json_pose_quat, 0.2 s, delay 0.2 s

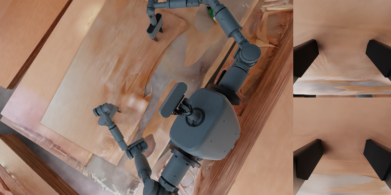R 505 -433 19, -25 -2 -97, 7 -100 1, 72. L 431 263 18, -25 -2 -97, 6 -100 0, 88. Camera 270 90 1455, 3 -5 -100, -83 -55 0
{"right": {"position": [0.505, -0.433, 0.019], "rotation": [0.008, 0.992, 0.035, -0.124], "gripper": 0.072}, "left": {"position": [0.431, 0.263, 0.018], "rotation": [0.004, 0.992, 0.030, -0.126], "gripper": 0.088}}

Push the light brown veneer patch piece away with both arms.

{"right": {"position": [0.531, -0.431, 0.018], "rotation": [0.005, 0.992, 0.037, -0.120]}, "left": {"position": [0.455, 0.265, 0.019], "rotation": [0.001, 0.992, 0.032, -0.125]}}
